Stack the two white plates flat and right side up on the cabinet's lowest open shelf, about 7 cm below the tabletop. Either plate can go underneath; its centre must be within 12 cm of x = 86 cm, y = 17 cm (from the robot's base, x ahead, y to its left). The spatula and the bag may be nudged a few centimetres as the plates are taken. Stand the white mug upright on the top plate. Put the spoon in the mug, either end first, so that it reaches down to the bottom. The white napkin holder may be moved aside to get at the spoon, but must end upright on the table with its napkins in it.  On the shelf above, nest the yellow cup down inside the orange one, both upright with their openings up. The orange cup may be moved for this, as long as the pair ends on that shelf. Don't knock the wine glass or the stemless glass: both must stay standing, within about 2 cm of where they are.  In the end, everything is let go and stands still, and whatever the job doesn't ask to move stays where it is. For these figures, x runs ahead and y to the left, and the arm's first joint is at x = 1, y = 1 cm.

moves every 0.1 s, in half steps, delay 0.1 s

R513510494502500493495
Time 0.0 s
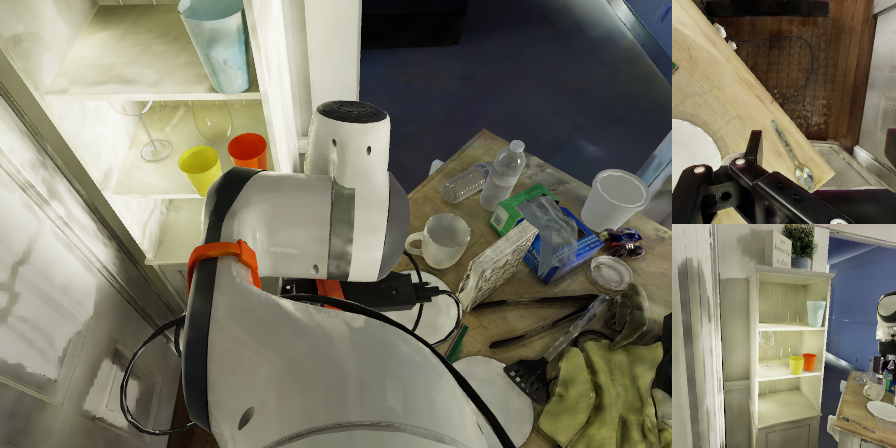C553 R499653318494598479401491486089e504552216

R524522488504498486495
R545540477510498472488
R559552469513498462491
R547540470513498469494
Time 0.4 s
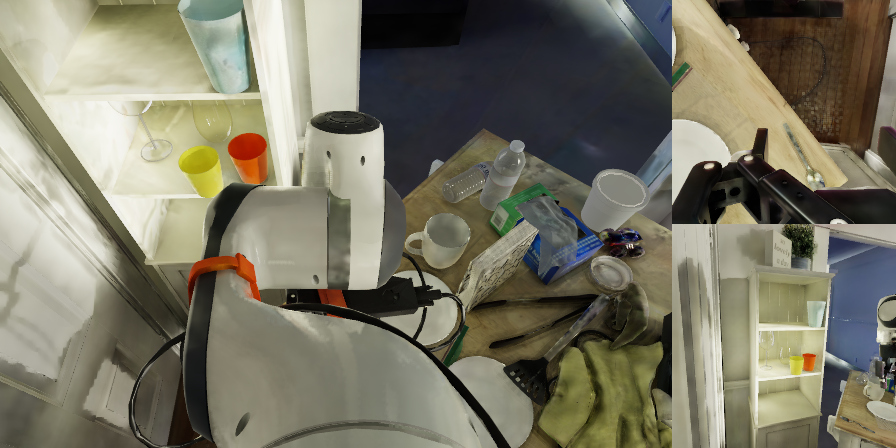C553 R503657317502598480401498485078e504552216

R550538465515498468491
R558538465518498463491
R551530469516500470494
R554536464516500465491
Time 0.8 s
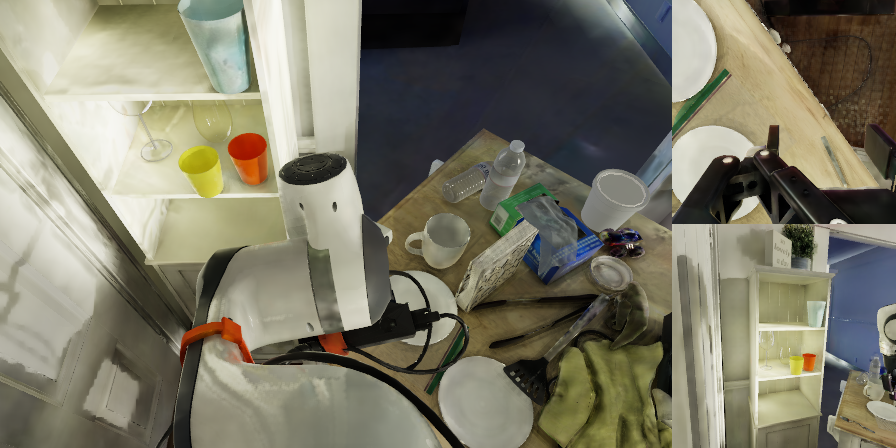C553 R510664313518597485403516482066e503552212

R560542464518498463491
R552532471515498468493
R554538466517498467491
R561540466518498463490
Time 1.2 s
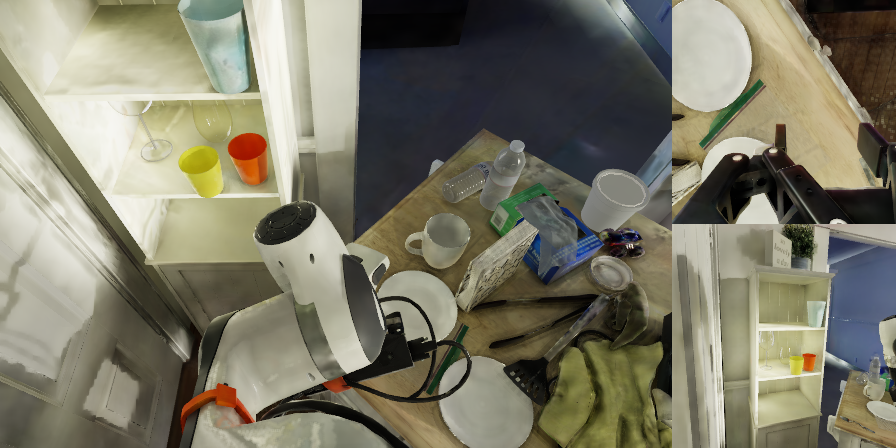C553 R518671309535593490407532482056e502552209

R552530473518498469491
R553536469517498467489
R559538469518498465491
R550530474516498470491
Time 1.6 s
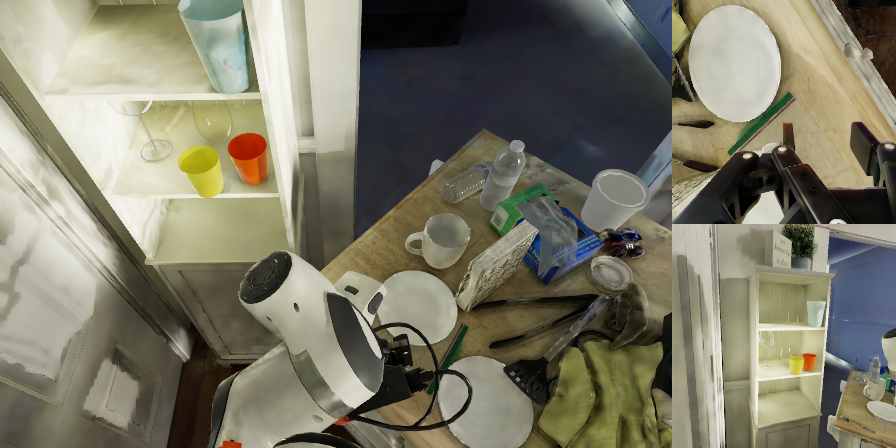C553 R525677305550587497414549482043e500553209

R552540473515498468491
R555546474516496464493
R545540482514498470495
R540556487514498470500
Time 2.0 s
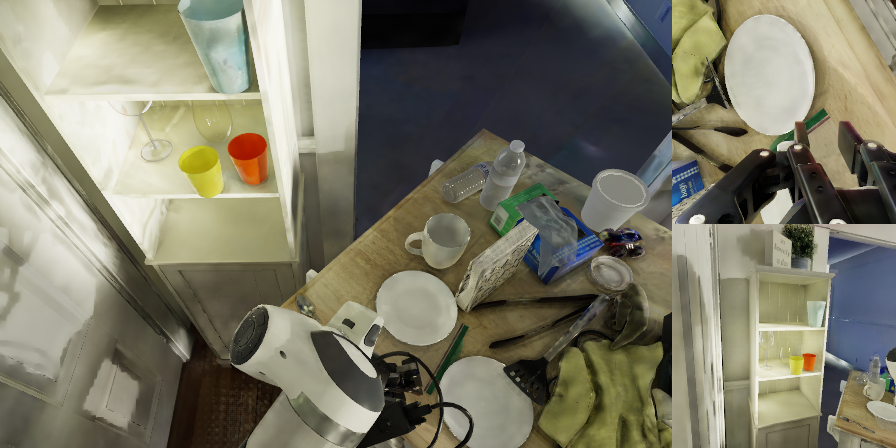C553 R534683300565576503425565484030e497553211

R538560494514498470500
R534556500512498473500
R528558502509500476500
R525550507508500479500
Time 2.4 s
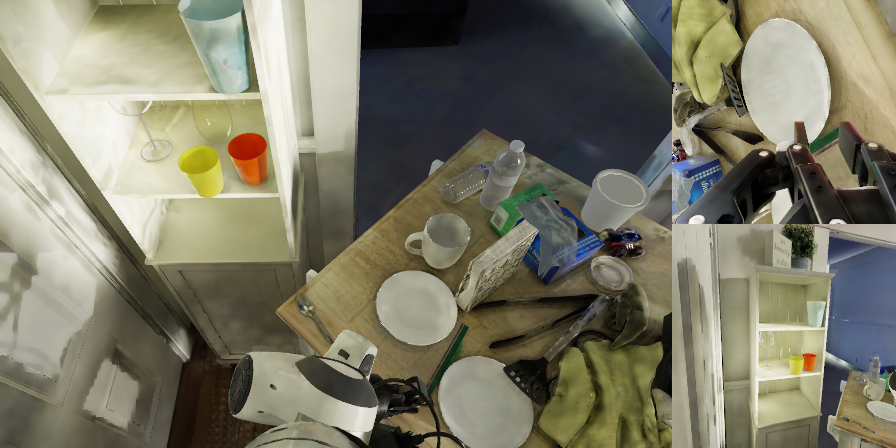C553 R539690298575565510436576487030e496552221

R521542514509500481500
R520536517507500483500
R516530518506502486500
R514522517505502488500
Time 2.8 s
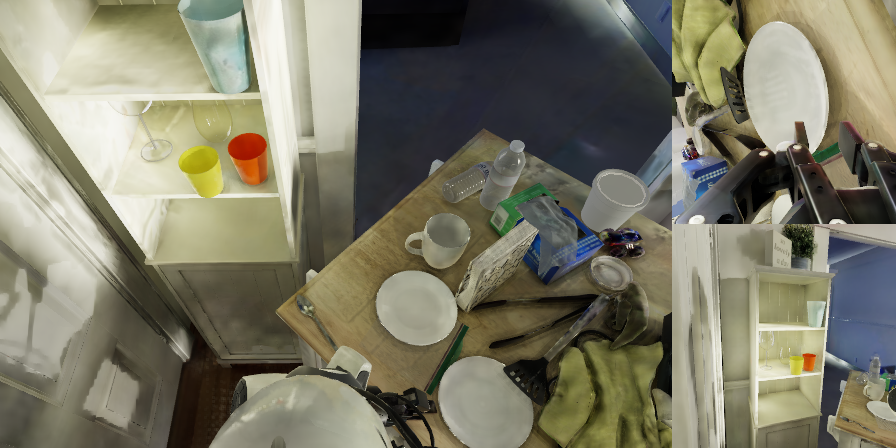C553 R542696297581558512443582489030e499553234

R511518515505500490500
R511516515505500490500
R512516513507500489500
R512518513507500489500
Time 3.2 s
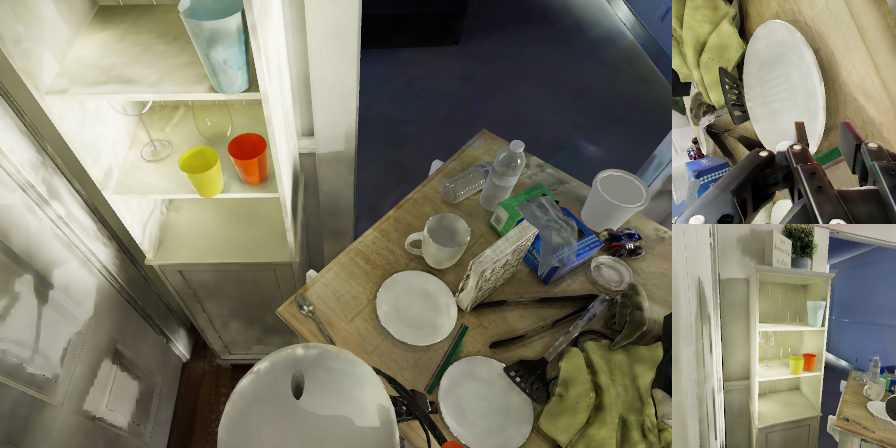C553 R543699298583554512447584489030e500555241

R508514512506500492500
R506508513505500494500
R504502513
R502498514
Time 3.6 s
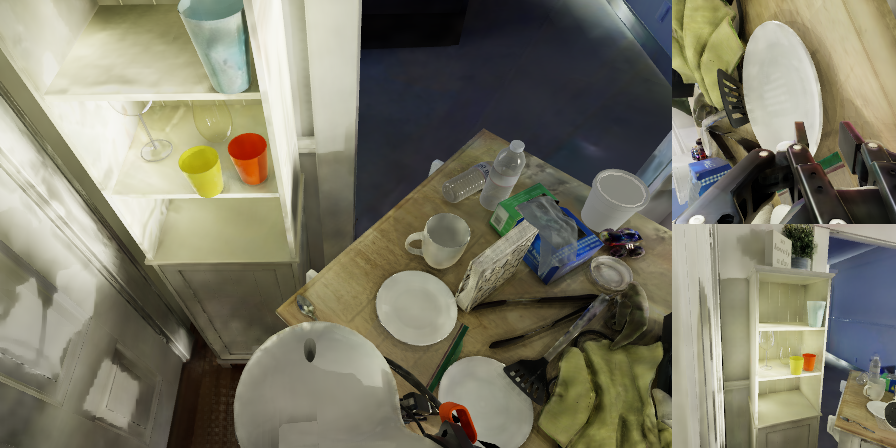C553 R544702298585552512449586490030e501557246

R504496511
R504496511
R502498508
R502500506
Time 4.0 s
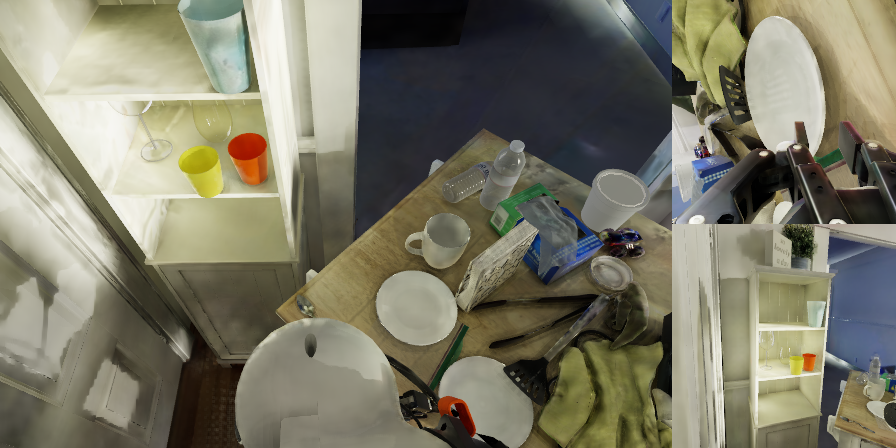C553 R544701299585551513450586491030e501557247

hold
hold
hold
hold
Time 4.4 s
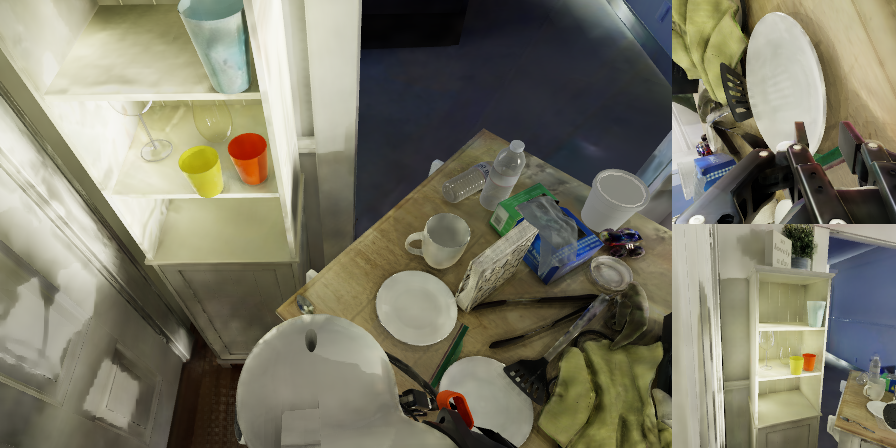C553 R544701300585550514451587492030e502557248

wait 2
R504506499
R506512500
R508520500
R511526501
R513528500
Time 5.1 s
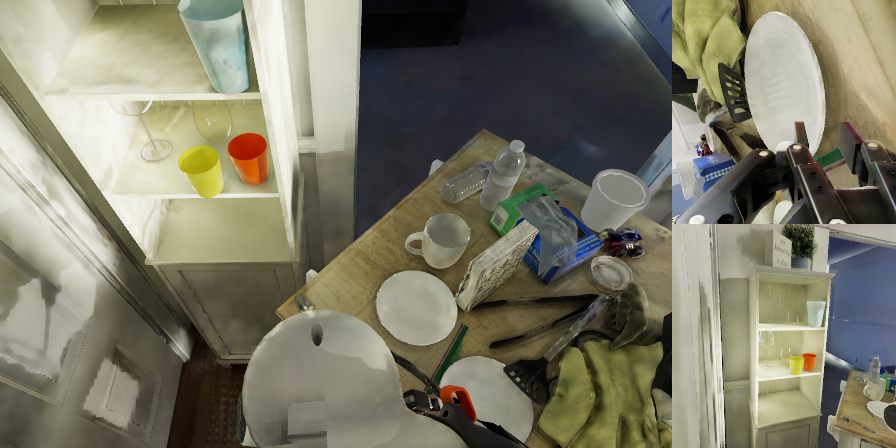C553 R545702300585550514451587492030e502558249

R515526502
R517524501
R520520502
R521516502
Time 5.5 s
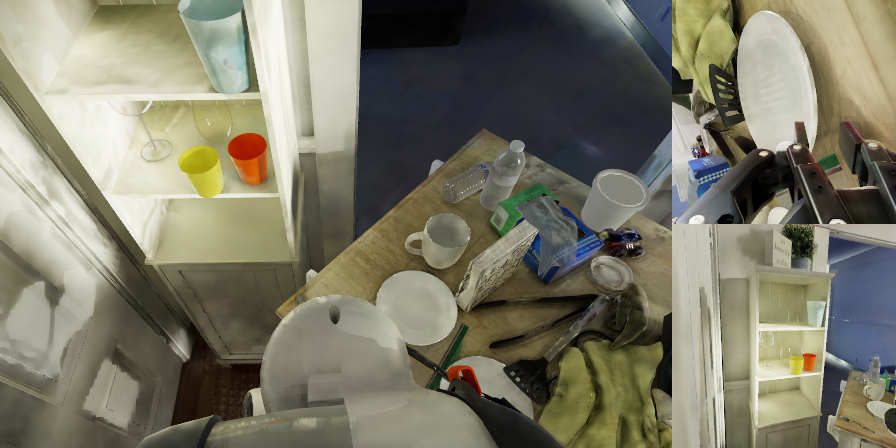C553 R546706300585550515451587492030e504560253

R524514503
R528512502
R530512501
R529514499
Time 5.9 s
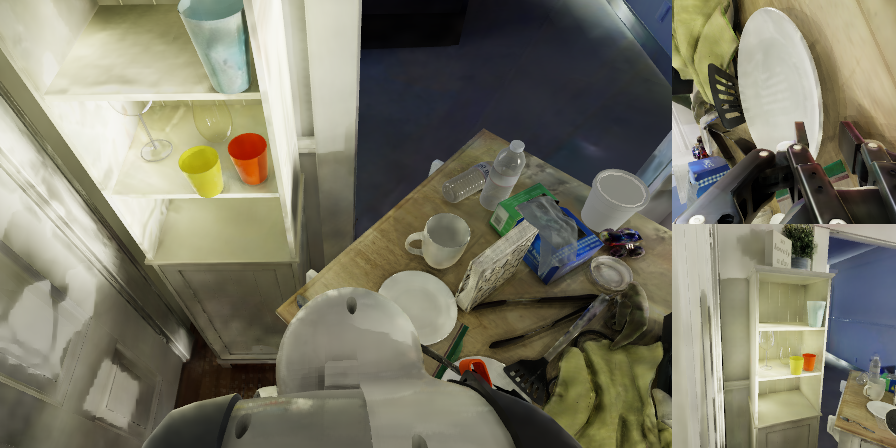C553 R550707301586549515451587492030e506561255

R529514499
R527514498
R522514497
R516514497
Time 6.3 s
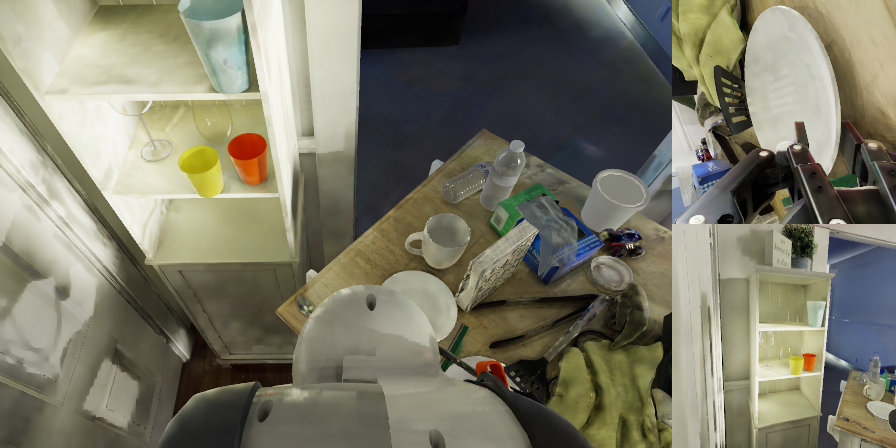C553 R554707302586548515453588492030e507561256

R507510496
R503506495497502505500
R498500494497500505500
R496496495497500505500
